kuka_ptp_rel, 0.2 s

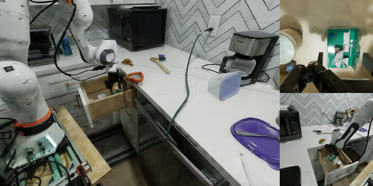R joints 6 18 9 -139 -7 158 106, 467 131 -134, -1 -1 -100, 100 7 -1, 69. Camera 37 -609 404, 55 62 -56, 74 -67 -1

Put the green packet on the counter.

GRIP(70.0)
